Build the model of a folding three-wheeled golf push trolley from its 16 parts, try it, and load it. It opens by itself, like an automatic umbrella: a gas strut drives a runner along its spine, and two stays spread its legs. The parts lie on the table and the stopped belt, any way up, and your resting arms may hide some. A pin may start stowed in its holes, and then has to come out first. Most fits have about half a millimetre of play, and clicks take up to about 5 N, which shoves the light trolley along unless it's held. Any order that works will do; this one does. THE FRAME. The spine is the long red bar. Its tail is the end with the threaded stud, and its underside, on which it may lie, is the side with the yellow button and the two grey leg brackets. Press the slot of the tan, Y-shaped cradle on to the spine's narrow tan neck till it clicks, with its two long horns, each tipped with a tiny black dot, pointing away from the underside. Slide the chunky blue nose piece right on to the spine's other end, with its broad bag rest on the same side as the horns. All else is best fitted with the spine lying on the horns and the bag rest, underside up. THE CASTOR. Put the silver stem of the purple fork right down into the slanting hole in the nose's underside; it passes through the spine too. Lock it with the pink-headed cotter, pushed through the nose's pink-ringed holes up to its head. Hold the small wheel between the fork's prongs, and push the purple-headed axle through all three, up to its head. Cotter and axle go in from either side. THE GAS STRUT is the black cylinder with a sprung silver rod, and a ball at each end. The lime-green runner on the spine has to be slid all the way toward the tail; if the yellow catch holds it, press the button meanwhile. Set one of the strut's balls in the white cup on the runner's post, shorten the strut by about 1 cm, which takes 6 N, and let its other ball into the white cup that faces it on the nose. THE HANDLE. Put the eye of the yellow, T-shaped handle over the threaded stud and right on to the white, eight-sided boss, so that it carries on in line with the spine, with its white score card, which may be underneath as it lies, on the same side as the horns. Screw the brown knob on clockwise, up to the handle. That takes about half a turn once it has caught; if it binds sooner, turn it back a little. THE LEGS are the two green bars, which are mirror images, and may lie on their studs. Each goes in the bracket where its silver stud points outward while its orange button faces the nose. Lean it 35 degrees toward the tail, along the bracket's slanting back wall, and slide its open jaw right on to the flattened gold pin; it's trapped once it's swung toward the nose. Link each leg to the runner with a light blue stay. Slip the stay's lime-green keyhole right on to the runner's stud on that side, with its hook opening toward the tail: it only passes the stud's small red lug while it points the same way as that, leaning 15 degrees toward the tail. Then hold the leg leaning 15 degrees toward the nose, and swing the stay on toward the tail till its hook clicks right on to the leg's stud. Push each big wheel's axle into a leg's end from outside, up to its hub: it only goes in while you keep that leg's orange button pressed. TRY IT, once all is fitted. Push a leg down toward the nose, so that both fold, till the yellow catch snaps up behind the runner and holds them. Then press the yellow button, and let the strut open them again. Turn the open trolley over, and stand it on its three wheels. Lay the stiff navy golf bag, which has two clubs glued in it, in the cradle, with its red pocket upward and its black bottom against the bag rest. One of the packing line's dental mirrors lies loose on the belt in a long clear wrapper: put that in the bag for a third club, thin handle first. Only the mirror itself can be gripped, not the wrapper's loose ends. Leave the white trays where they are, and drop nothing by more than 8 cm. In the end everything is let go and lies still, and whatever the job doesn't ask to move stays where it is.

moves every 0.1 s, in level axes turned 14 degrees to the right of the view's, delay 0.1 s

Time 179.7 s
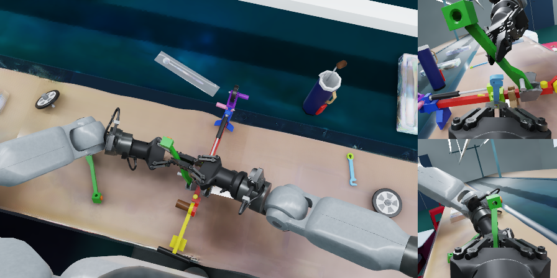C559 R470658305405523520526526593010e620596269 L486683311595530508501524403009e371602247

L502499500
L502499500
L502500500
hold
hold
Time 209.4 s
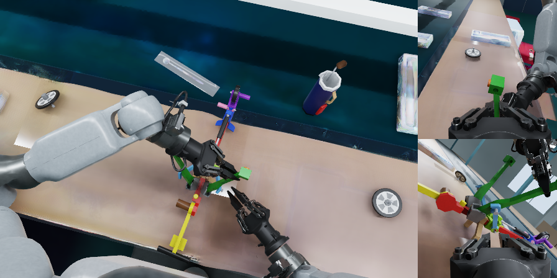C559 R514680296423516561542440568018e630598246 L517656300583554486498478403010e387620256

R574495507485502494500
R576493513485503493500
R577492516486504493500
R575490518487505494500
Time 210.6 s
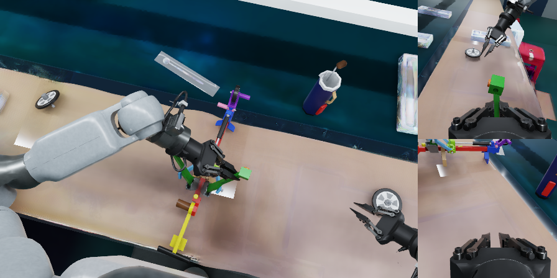C559 R597677305441571539543487589018e639559211 L517656300583554486498478403010e387620256

R568496521488508492500
R554501521489507493500
R544508518489506493500
R521513515493503495500
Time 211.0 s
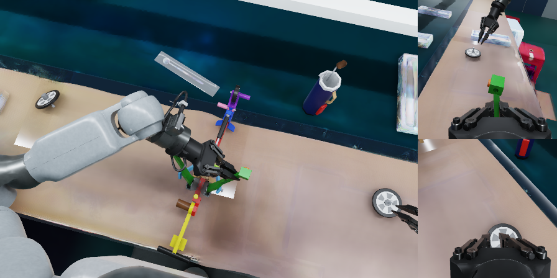C559 R623677310453584529551500586018e640563214 L517656300583554486498478403010e387620256

R505515513497502497500
R498510506
R498505501
hold
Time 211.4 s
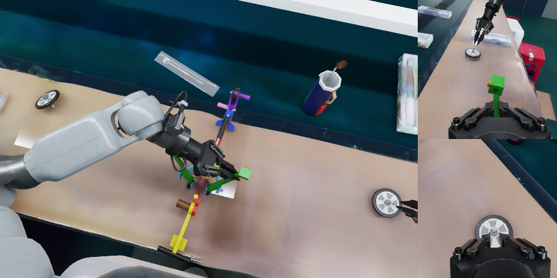C559 R626681314457587526554502584018e640566220 L517656300583554486498478403010e387620256

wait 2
R497507501 L500500500500500500514
R494513504 L500500500500500500511
R490517504499501501500 L500500500500500500509
R489517505 Le494489508
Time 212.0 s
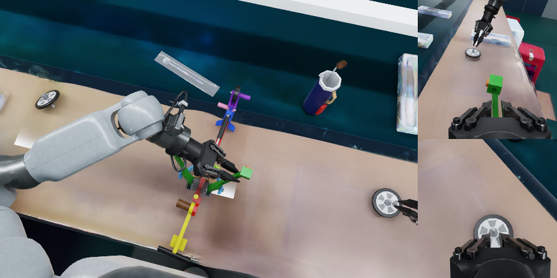C559 R625685315458587526554502584018e640567222 L517656300583554486498478403019e386620256

R491516504 L493496502e488482507
R492514504500501500500 L482493504
R494508502500501500482 L480488503
R496503499500500500482 L481486503
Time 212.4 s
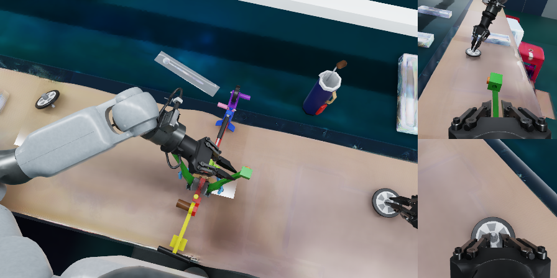C559 R623690317458587526555502583018e640569225 L514655300583554486498477403020e383616257

R498501499500500500490 L474485496506499497500e473473482
R499501499500500500493 L467485488511499495500e463464463
R499491498500500500493 L461493471515498494509
R499480498500500500493 L462495461518498491509
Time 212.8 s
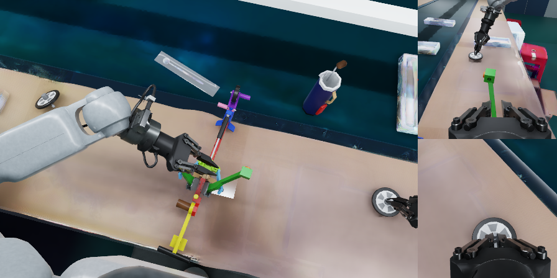C559 R622690317458587526556502583008e640569225 L501649298586551493498490401021e371603245

R496468501501500502493 L468499459515498492509
R493462503502499504493 L476500466513498493500
R472461496503499509493 L493502478509499495500
R453461490504499513493 L506507487504499497500
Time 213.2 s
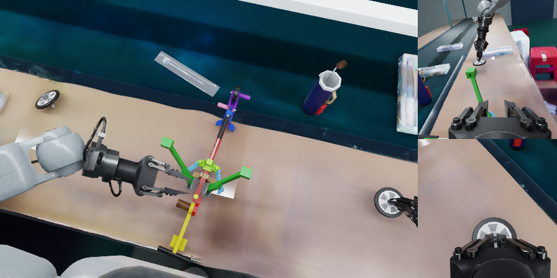C559 R618679316454585526555504584008e640566219 L490648286591542506501514401031e360581226

R440468483503498514493 L508502495501499497500
R437474482503498514493 L504499498
R434478480503497515493 L501498501
R434481478503498514493 L501498501
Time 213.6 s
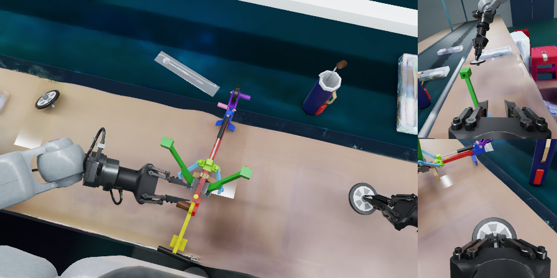C559 R594667310437572528551511585008e639562212 L491649284591540508501517401031e360580225

R434483477502498514493 L501498501
R433483476502497515493 L501498501
R434483478502498514493
R433484477502498514493e500504499
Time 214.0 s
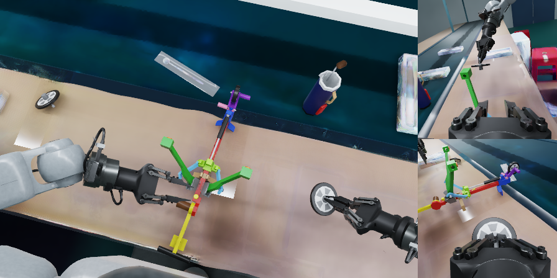C559 R568660302423557529546517587008e639560209 L492649284592539508501516401031e360580225

R432482477502497515493e501506504
R431481480502497515493
R430480480502497514493
R430481477502497515493
